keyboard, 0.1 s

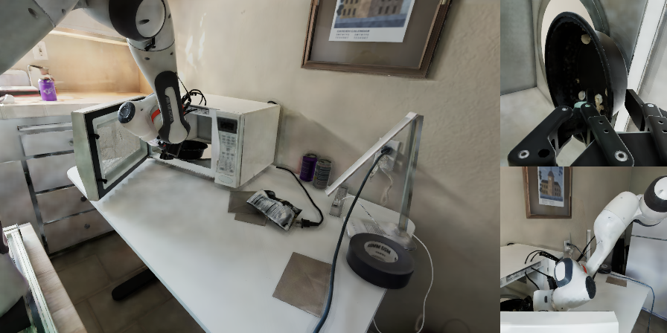R -284 353 1014, 23 58 78, -20 81 -55, 39. Camera 461, 3 37 93, 100 -8 0

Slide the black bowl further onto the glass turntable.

> x39
